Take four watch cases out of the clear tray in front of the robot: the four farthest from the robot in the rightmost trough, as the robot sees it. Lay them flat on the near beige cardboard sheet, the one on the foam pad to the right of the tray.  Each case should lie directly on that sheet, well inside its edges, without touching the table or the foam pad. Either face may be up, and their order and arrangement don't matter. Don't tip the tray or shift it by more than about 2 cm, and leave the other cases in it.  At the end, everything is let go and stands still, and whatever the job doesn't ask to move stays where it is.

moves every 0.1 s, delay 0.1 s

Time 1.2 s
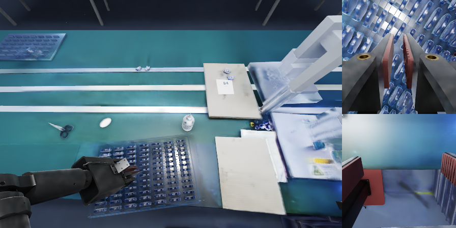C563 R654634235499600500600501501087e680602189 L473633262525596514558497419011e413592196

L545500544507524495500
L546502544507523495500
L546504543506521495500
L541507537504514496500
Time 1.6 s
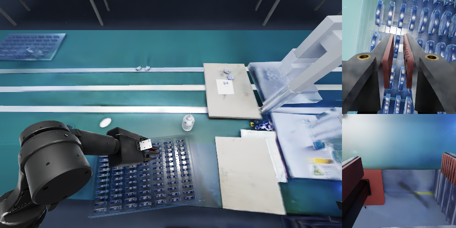C563 R654634235499600500600501501087e680602189 L488635278535593513529503404011e422586203

L537509531503509497500
L528511520502505498500
L521512511
L512506504
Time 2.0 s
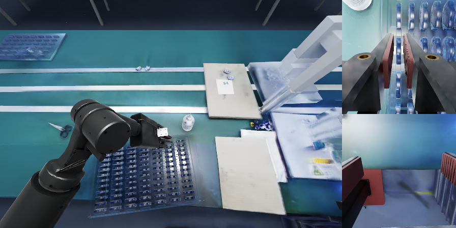C563 R654634235499600500600501501087e680602189 L501640291540591512513507401011e435579209

L505500501
L503497501
L503498501
L502498500
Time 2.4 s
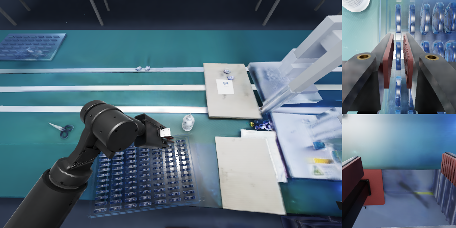C563 R654634235499600500600501501087e680602189 L504642291540591512513507401011e437579209

hold
hold
L506502502
L512504502
L517506502
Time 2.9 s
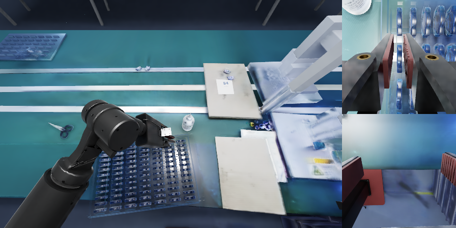C563 R654634235499600500600501501087e680602189 L505642292540591512513507401011e438579209

L519508503
L515508502
L509507501
L503504500
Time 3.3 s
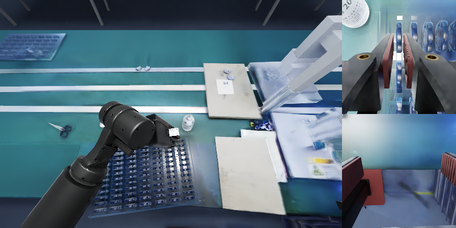C563 R654634235499600500600501501087e680602189 L511645293541591512513507401011e443578210

hold
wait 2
L501502499
L502503498
L502505499
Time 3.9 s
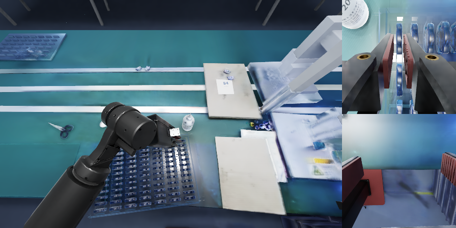C563 R654634235499600500600501501087e680602189 L512646293541591512513507401011e444578210

L502506500
L502508500
L502509501
L502506500
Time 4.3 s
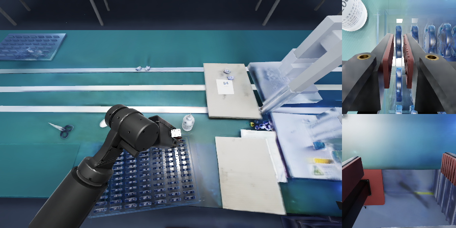C563 R654634235499600500600501501087e680602189 L513648293541591512513507401011e444579209

L502506500
L502507501
L501505500
hold
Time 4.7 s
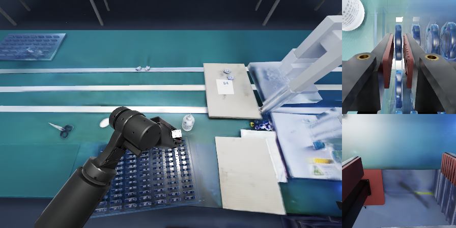C563 R654634235499600500600501501087e680602189 L514651293541591512513507401011e445579209

hold
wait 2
L501500500499500500496
L500500501
hold
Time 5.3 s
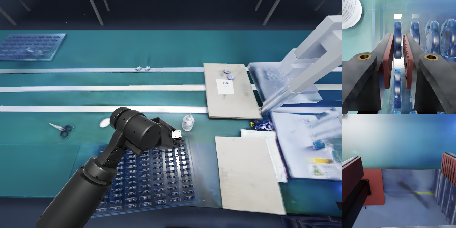C563 R654634235499600500600501501087e680602189 L513652293540591511513506401009e446579209

hold
L500493500
L500487499
L502475499
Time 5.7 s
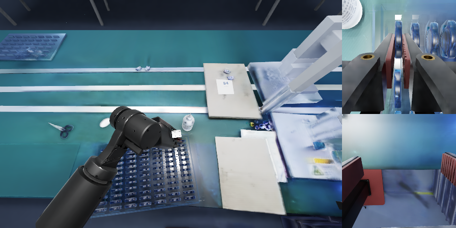C563 R654634235499600500600501501087e680602189 L514651293540591511513506401008e446578209

L502467498
L523468494506502500500
L542474489511504501500
L555484484515508501500
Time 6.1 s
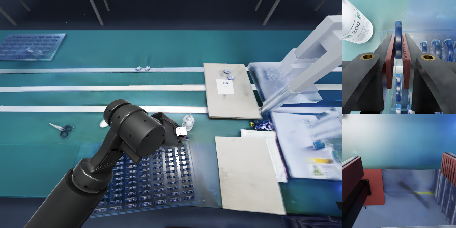C563 R654634235499600500600501501087e680602189 L517639292540590514513510401008e445577210

L558492484518510502500
L560498483520510502500
L561501483521510502500
L561505482521511503500
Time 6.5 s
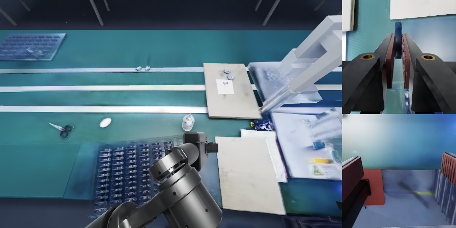C563 R654634235499600500600501501087e680602189 L544634286541584535500538408008e451587204

L561507482522511503500
L560510483521510503500
L560513483520510503500
L557516484519509502500
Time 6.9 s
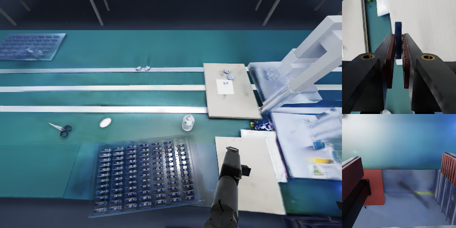C563 R654634235499600500600501501087e680602189 L566635280544573551487562422008e457594198

L553521484517508502500
L541525488512506503500e520500491
L532525491507504502500e518495496
L516520498504502502500
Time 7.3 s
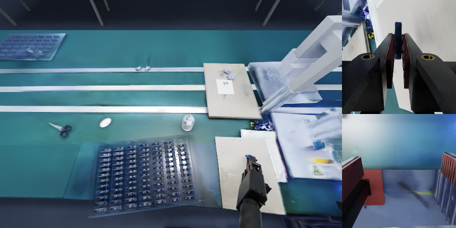C563 R654634235499600500600501501087e680602189 L589645273550561562478578441008e467598191

L507516500
L502509501
L500503502e500495504
L499500502e499495505
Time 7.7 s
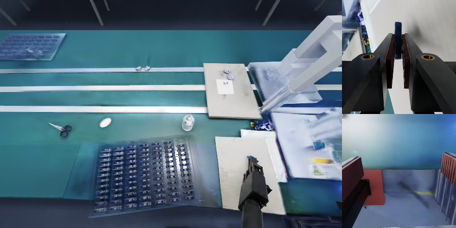C563 R654634235499600500600501501087e680602189 L592650272550560563477579443008e470598190

L498499504
L499499503
L499499502
L499500502
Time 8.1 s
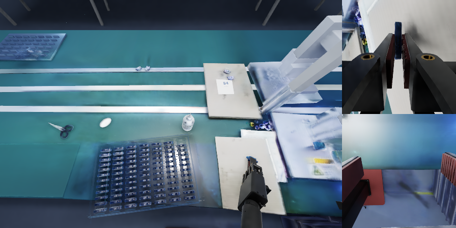C563 R654634235499600500600501501087e680602189 L592650272550560563477579443008e469597191

hold
hold
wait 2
L500500500500500500506
L500499500500500500506
